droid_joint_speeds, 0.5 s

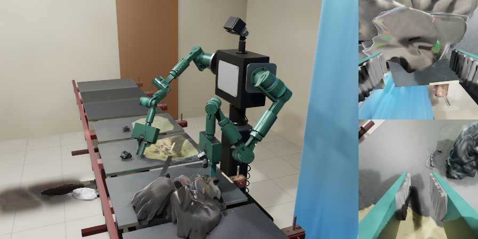R joints -37 90 43 -48 30 58 10, 574 -13 32, 41 30 -86, 63 -77 3, 24. L joints 50 71 -83 -109 -36 143 -37, 358 462 127, 0 -1 -100, -4 -100 1, 80. Camera 949 1673 863, -32 -88 -34, -94 35 0

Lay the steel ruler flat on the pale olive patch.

[0.00, -0.01, 0.00, -0.05, 0.01, 0.04, 0.00, 0.50, 0.00, 0.00, 0.00, 0.00, 0.00, 0.00, 0.00, 0.00]
